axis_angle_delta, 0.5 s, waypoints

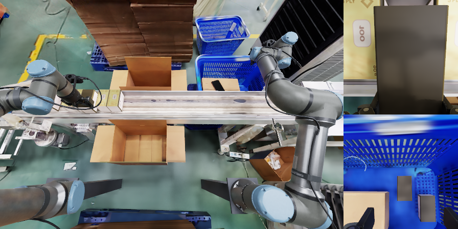R 897 -774 -32, 28 0 -96, 0 -100 0, 88. L 449 388 104, 0 0 -100, 0 -100 0, 68. Camera 102 -91 816, 39 -1 -92, 0 -100 1

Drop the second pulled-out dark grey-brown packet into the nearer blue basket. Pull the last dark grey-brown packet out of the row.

right position: -1.0 0.0 2.0; rotation: -0.67 0.73 0.16 0.5
left position: 0.2 0.0 3.2; rotation: 0.80 0.58 0.12 0.1; gripper: 4.5
